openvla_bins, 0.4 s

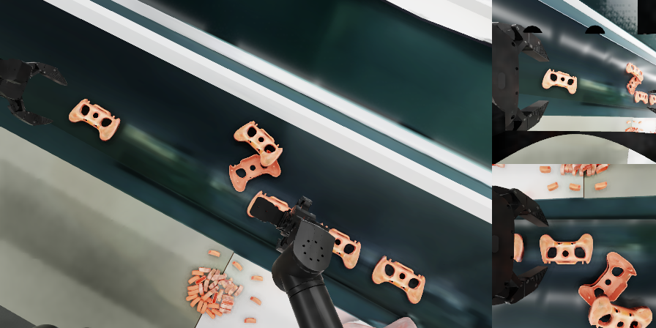R 127 172 1022, -1 15 99, 47 -87 14, 102. L -510 -165 985, 39 24 89, -29 95 -12, 102. Camera 1050, 0 -14 -99

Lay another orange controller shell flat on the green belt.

128 128 124 128 128 128 238 128 128 128 128 128 128 240
